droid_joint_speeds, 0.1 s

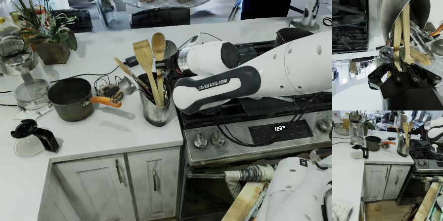R joints 16 -20 -32 -149 2 191 2, 579 -175 226, 83 -14 -54, 32 92 25, 24. Camera 59 396 768, 46 -53 -71, -76 -65 -1

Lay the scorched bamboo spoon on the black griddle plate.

[0.06, 0.03, -0.09, 0.48, 0.01, -0.45, -0.03, 1.00]
